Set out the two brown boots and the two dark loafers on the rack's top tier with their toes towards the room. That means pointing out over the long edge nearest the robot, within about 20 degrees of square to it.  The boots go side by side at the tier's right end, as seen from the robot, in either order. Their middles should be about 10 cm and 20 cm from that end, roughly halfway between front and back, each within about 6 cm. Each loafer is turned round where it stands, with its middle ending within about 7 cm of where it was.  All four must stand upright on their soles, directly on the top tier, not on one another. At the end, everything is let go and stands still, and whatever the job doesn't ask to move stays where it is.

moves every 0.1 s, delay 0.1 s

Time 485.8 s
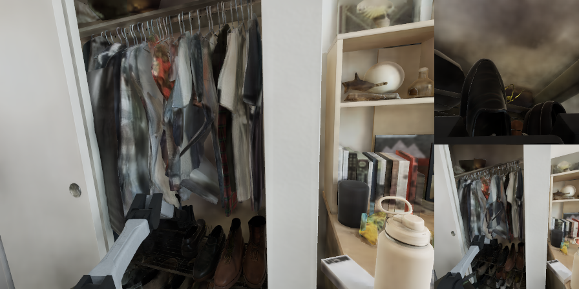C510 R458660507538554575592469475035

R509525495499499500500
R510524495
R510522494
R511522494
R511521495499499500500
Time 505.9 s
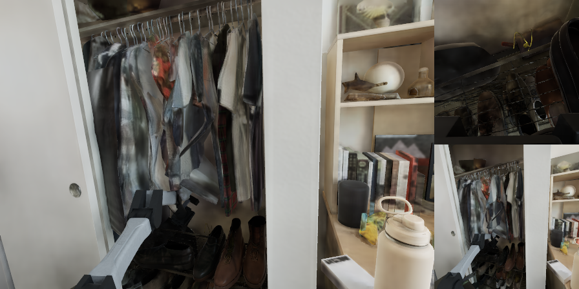C510 R443656497517583553575524439036

R497470496503533500500
R500471493503533500500
R502472494504532500500
R504473493505532501500
R505474493505532501500
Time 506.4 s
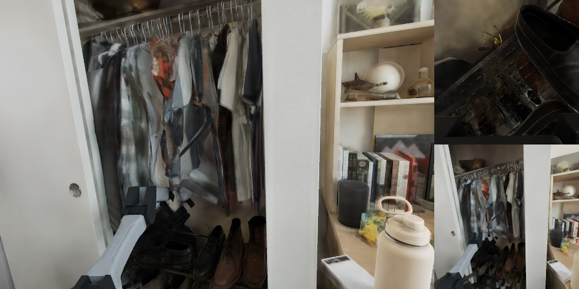C510 R441654490535586538546520413036

R505475492506532502500
R504475494507532501500
R501474494508532501500
R498475494508531500500
R492475495509531499500
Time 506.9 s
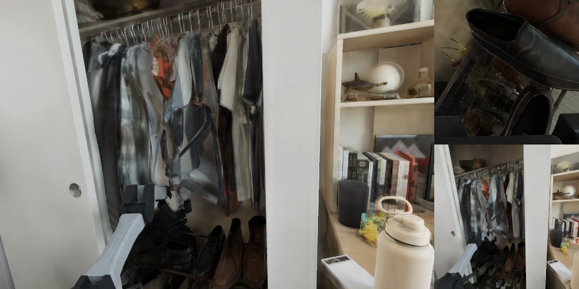C510 R442654483543588522515517403036

R488476493509531498500
R485481497511530497500
R486485501513528497500
R491485505512522497500
R499491506509515497500
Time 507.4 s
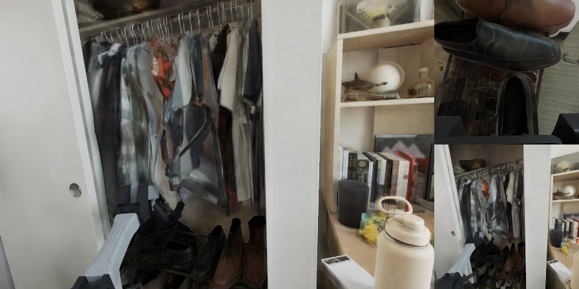C510 R435654477549587508481520404036

R505496508508509497500
R506499509507505497500
R506503506505504498500
R506505501502503498500
R506505502502502498500
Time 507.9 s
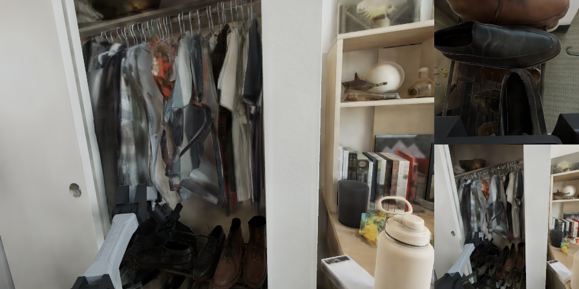C510 R435654479551586511476526407036

R506508502501502498500
R506510500
R505510499
R505507500
R505504502
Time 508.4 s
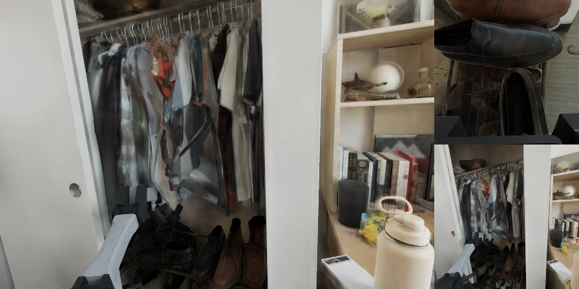C510 R435656479551586511476526407036

R504503502
R504503502501502498500
R505503502501502498500
R504503502
R503501501
R502499501
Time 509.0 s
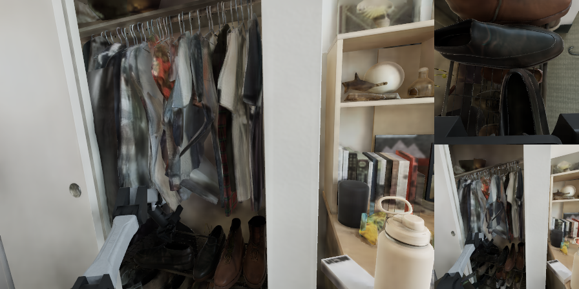C510 R436657479552585511475527407036

R501498501
hold
hold
hold
hold
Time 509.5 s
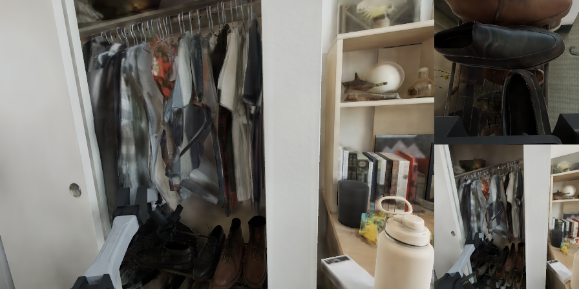C510 R436657480552584511474528407036

hold
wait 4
R502511502501500501500
R504521504502500501500
R504521502
R506524498500500501500
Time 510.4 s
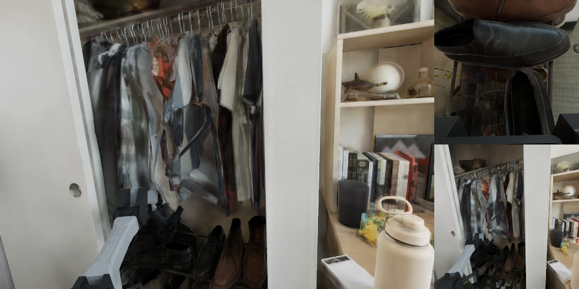C510 R436660482552584514474531408036

R506523499
R505520496
R504521495498499501500
R504515501
R503510503501498501500
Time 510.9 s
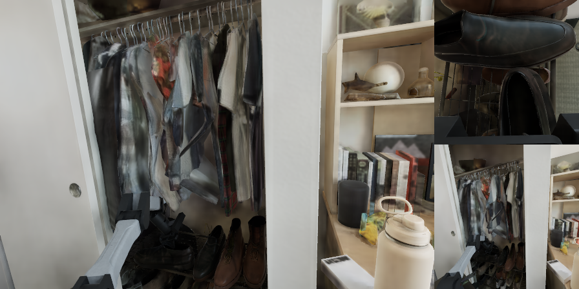C510 R438666483552584515473533409036

R503510500
R503511500
R503510501500498501500
R503510503
R503512501
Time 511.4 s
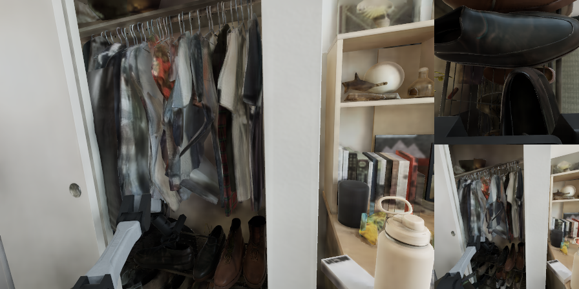C510 R439669484553584516474534410036

R502511500
R501510498
R500510497499498501500
R500510496498498501500
R500510494497498501500
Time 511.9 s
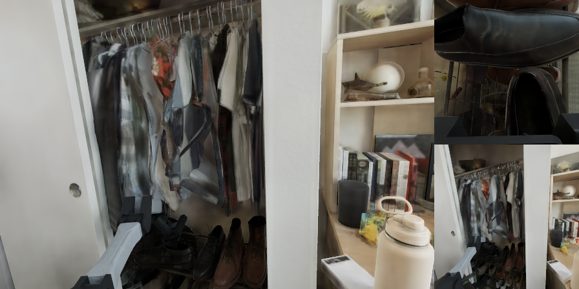C510 R439669486553583518474536410036

R500510492496498501500
R500508493497498501500
R500507494497499501500
R500506493497499501500
R500504495
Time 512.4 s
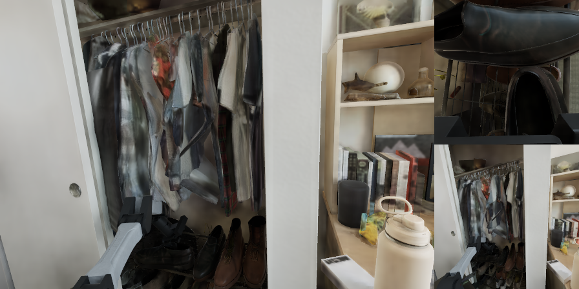C510 R439671485552583518475535410036

R500504494
R500504495
R500504495
R500502497
R500502497
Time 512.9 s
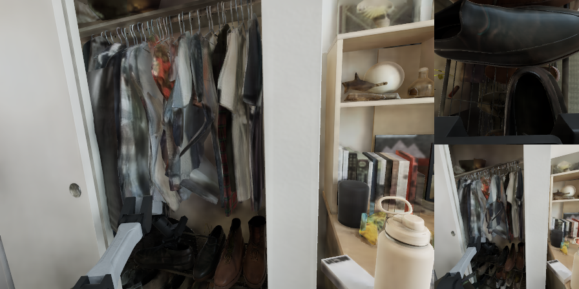C510 R439671485552584518475534409036

R500502498
R500502497
R500501498
R500502498
R500502498
R500501498
R500501498
R500501498
R500502499
R500502499
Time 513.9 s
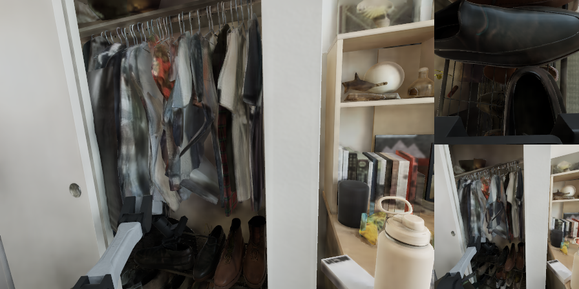C510 R439671484551584517475534409036

hold
R501501500500500500465
R500501500500500500465
R501499502501500500480
R500501499500500499493
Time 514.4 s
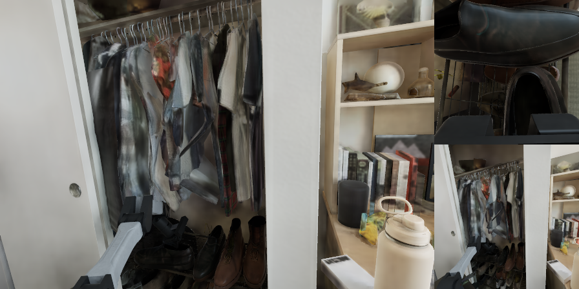C510 R440671484551584518475534409008

R500501499500500499493
R500502497499500499493
R500502498
R500502498
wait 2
R500493499
R499485500
R499474501
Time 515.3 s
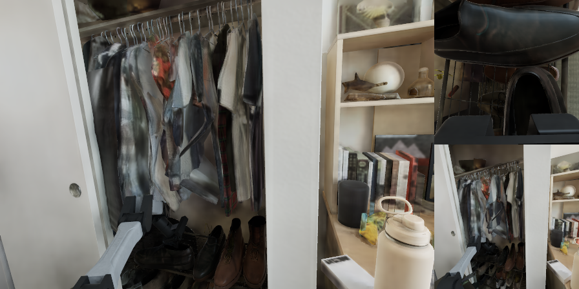C510 R439671484551584517475534409008

R499463504
R497459513504494498495
R495454524507488498500
R493452531508481497500
R492452535509476497500
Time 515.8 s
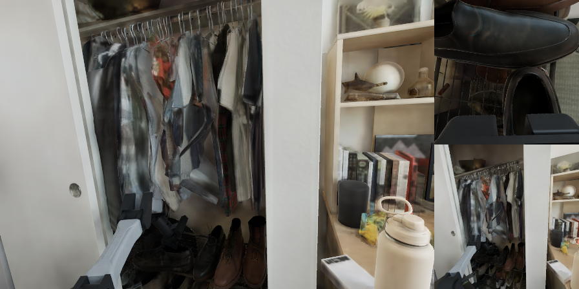C510 R438671480548586515482526405004

R494454535509474496497
R497456534509473495497
R501459532509474494497
R505462530508475493497
R509465529508476492497
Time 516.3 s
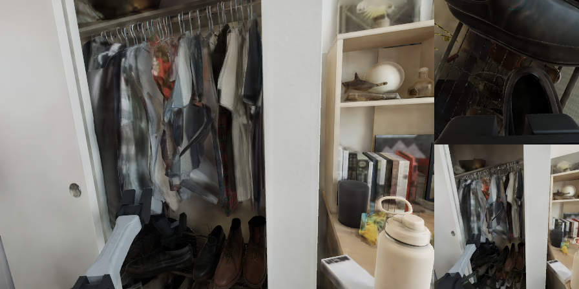C510 R433671483539587530516525405004

R513467528508477491497
R517470527508477490496
R520472526508478490496
R525473527508479490495
R526474527507478490494
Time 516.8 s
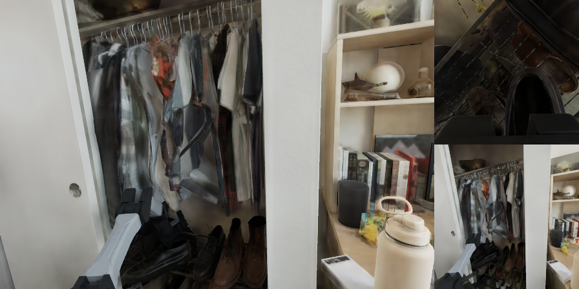C510 R430672486527587542548526416007

R528475528508478491494
R529475530509477491493
R531475532510477492493
R531475533510478493493
R529477530510484493493
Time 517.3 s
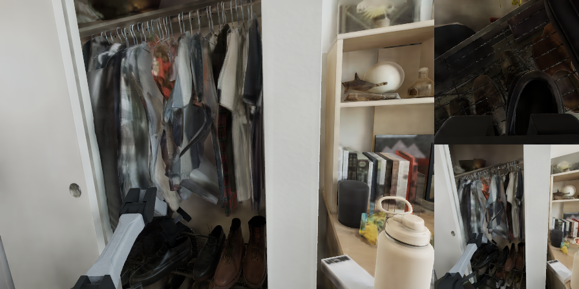C510 R432671488512586549571527435007

R527477529510485492494
R526477527509483492494
R525477527509485492494
R526475527510483492494
R526474526510481492495
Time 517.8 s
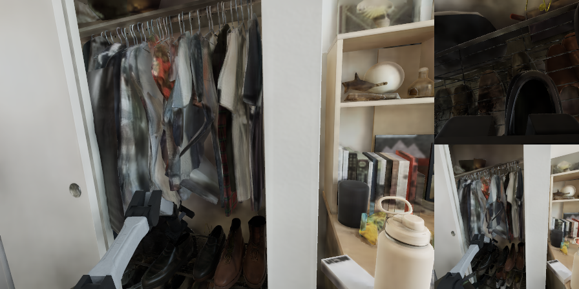C510 R434670490500585552583529453007

R524475525510485492495
R523475524510491492495
R521477523510496492495
R521477523510499492495
R521477523509500492495
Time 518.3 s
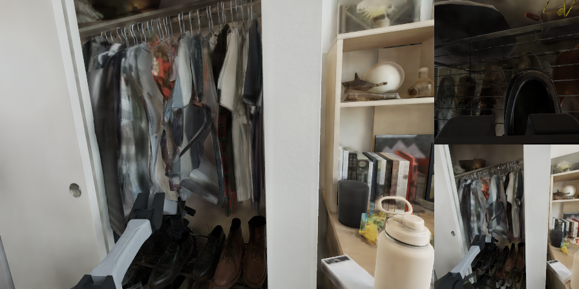C510 R435670491492585552588530465006

R521477523509501492495
R520477522509502492495
R515479518508502494495
R507483514505501497495
R500485510504500499495
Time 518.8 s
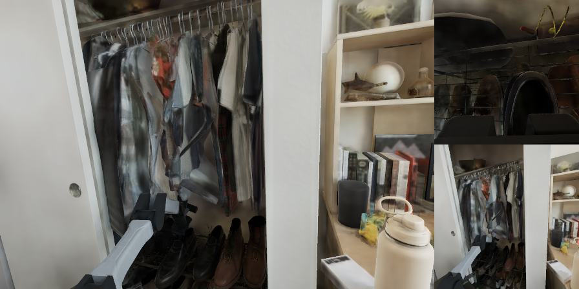C510 R442668495499582557590525466006

R496488507
R492494502
R491494501
R491494501
R491495501
R492495501
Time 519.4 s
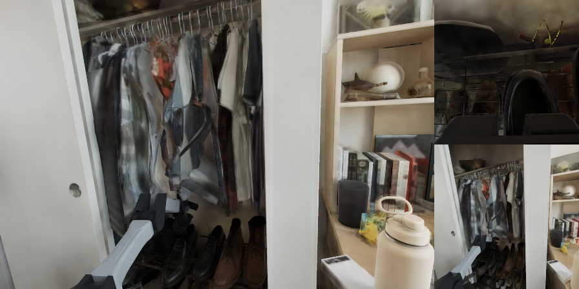C510 R443666496500581559591524466004

R494494501
R495494500
R496494500
R497495501
R498496501
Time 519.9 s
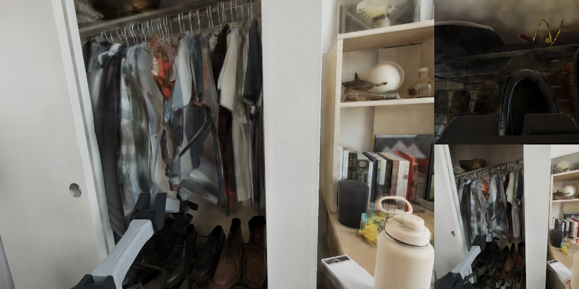C510 R443666496500581559590525466004

R498496502
R498496501
R498496502
R498496502
R499496502
R499497502
R499497502
R499497502
R499497502
R499497502
R499497502
R499497502
R499498502
R500498502
R500498502
R499498502
R500486508504500499497
R501475513507501498497
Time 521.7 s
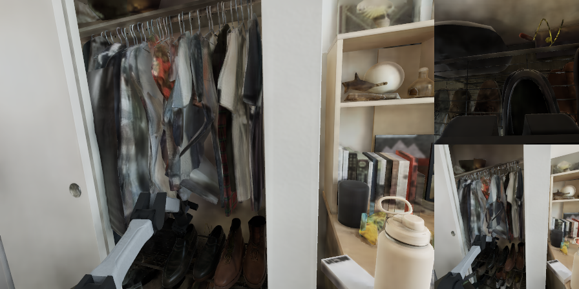C510 R442665496499581559590526465004

R502465518510501497497
R503461519511500496498
R503467513511501495498
R504476506510501494498
R505499495506502493498
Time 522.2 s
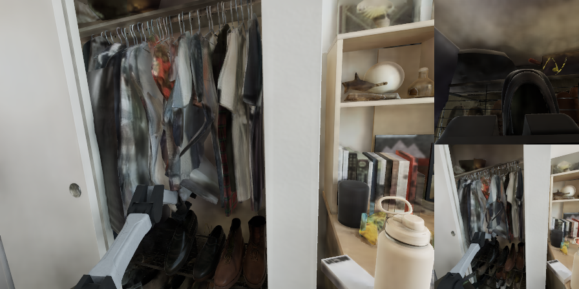C510 R442649505500569572591530470003

R505516488502503493498
R506530485499503493498
R506537483497503493498
R507545482495503494498
R508551482492503495498
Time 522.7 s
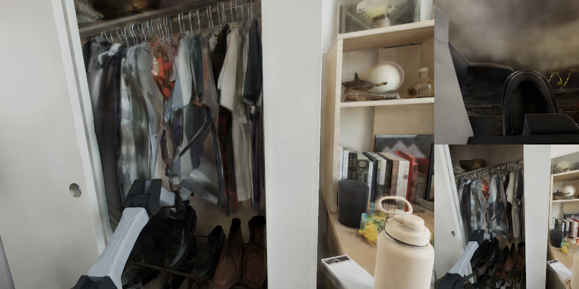C510 R441646507503559581591531474003

R510553485490504495498
R511556489491505495498
R512559494491506495498
R512561496491506496498
R511557492491505496498
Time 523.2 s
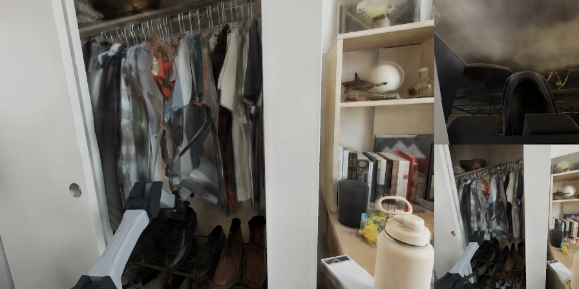C510 R442649509505561579591530471003

R512557490492505496498
R511557490492505495498
R511558490492505495498
R510555488492504495498
R510554487492504496498
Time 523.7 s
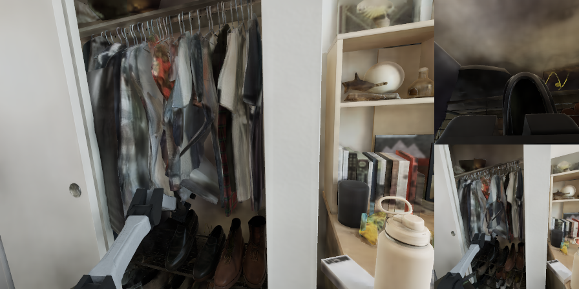C510 R443653511508560579590530468003

R510555487492504496498
R510556488492505496498
R511557488492505496498
R510555486492504496498
R509552484492503496498
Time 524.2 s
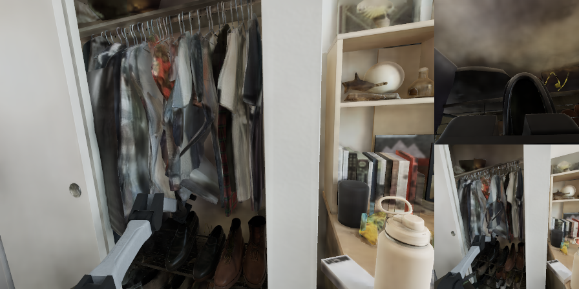C510 R444655513510560579589530467003

R508550483491503496498
R508550483491503496498
R508549483492503496498
R508549483492503496498
R506548482492502496498
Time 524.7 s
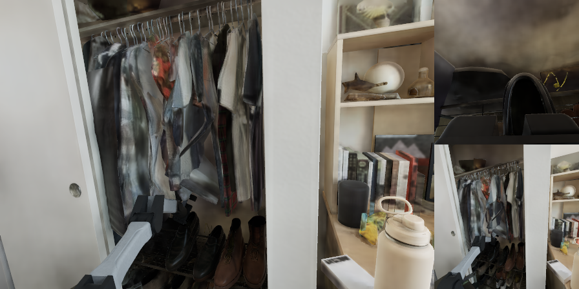C510 R444656513511560579589529465003

R505544483492501497498
R503535485493500498498
R501526488494499499498
R500525488494499499498
R500524488495499499498
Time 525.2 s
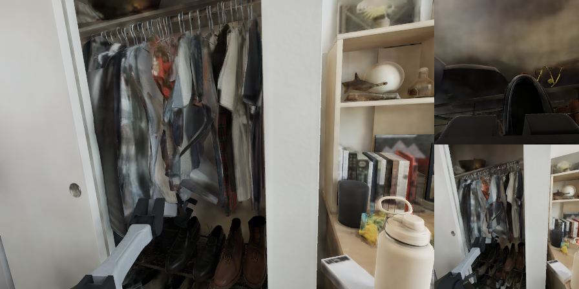C510 R445661512514562578589526463004

R500524488495499499498
R500524488495499500498
R501524488495500500498
R501523488495500500497
R501523488495500500497
R501523488495500500497
R501523488495500500497
R501523488495500500497
R501523488495500500497
R501523488495500500497
R500500500500500500497
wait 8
R498501501500500500537
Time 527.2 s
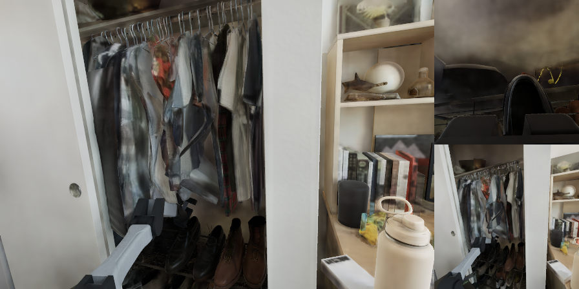C510 R445661512514562578589526463004

R497501501501500500537
R497489505503500500530
R496468512505500501508
R496447518509500501500
R496426524512500501500
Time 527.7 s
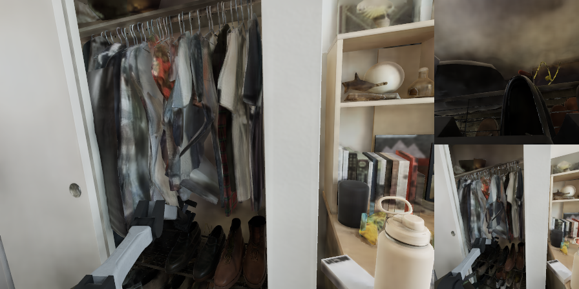C510 R446665511516563576590523463040

R495427524512500502500
R495428524512500502500
R495428524513500502500
R495428524513500502500
R495429524512500502500
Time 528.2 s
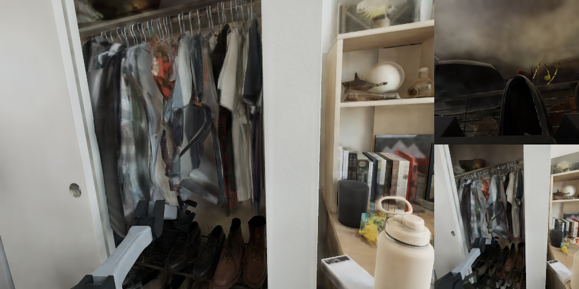C510 R446664510516563576590523463040

R495430524512500502500
R496422521511500502500
R497429519510500502500
R499430514508500501500
R499455504502499502500
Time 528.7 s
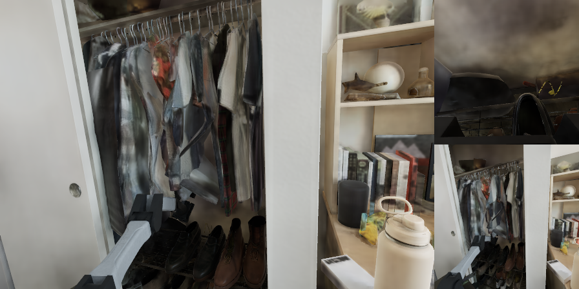C510 R446650515516558580590525464040

R499475497499499502500
R499485496498500502500
R499486495498500502500
R499485495498500502500
R500483496498500502500
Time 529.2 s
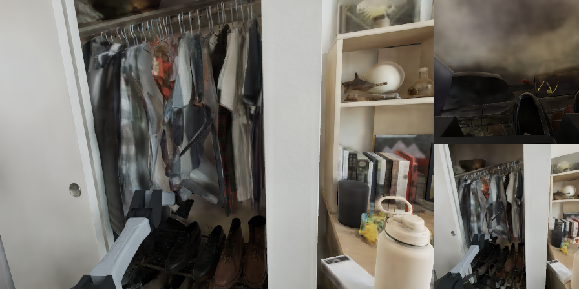C510 R445647512515562577590524463040

R500482497
R500479501
R500477503
R501477505503500501500
R501478505503500501500
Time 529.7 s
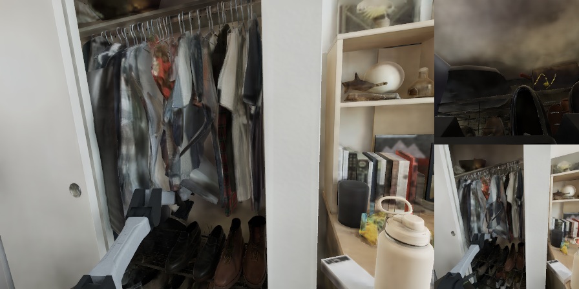C510 R445648510515565574590523462040

R501477505503500501500
R501476507504500501500
R501477507504500501500
R501479507504500501500
R501484505503500501500
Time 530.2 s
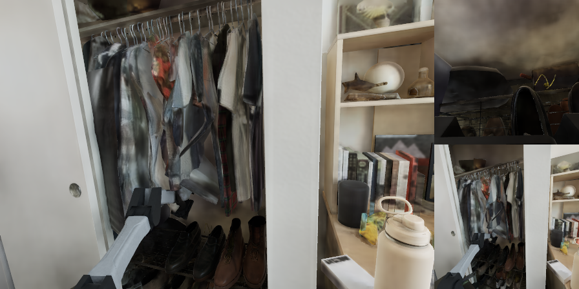C510 R445645511515565575590523462040

R501491503
R501498501
R501503499
R501505499
R501506499
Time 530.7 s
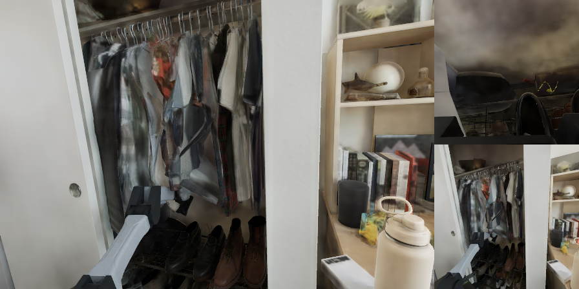C510 R444641512514563576590525463040

R500505499
R500506499
R500507498
R500507498
R500507498
R500507498
R504486499503499499505
R509465499507498498505
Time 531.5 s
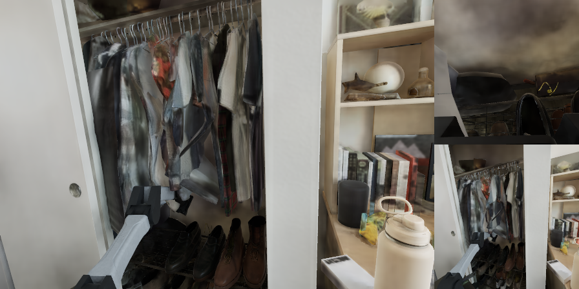C510 R445641512514562577590525463040

R510462490506497497505
R512458484506497496500
R513471477504497495500
R510490470500497495500
R506506463498497495500
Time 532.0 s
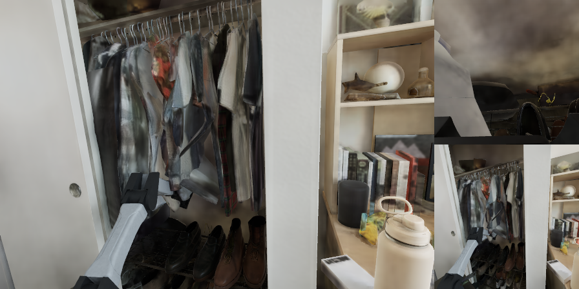C510 R447628508514554583591526468044

R504512459497497495500
R501507454498496494505
R501497453501496493505
R502490467502497494500
R499486468501498493500
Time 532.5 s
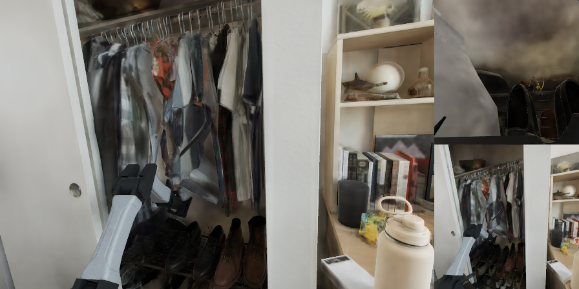C510 R446632492513554583593521471048

R496486463501498493500
R494489460500498493500
R494485460500499492500
R492482460501499491500
R490479461501499491500
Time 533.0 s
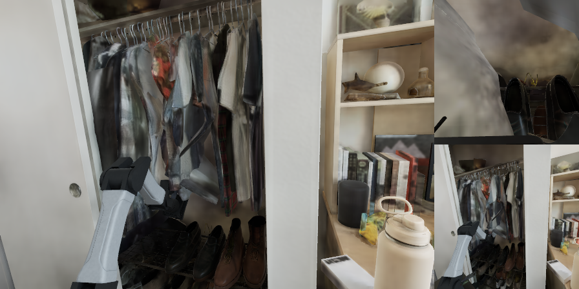C510 R444627478515551585595517473048

R491474455500499491500
R493471448500499490500
R500468443499500490500
R504468443499499490500
R511471445497499490500
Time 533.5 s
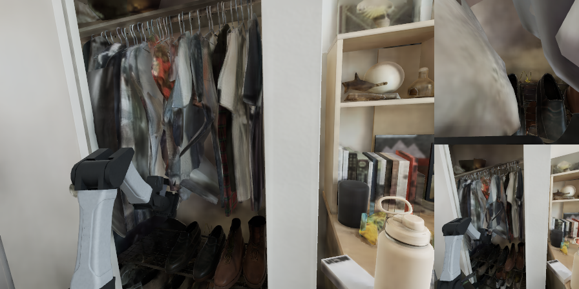C510 R441612459517549586596510476048

R517474445496499491500
R522475448497499491500
R526475450498499492500
R519487461496498494500
R512500472495497495500
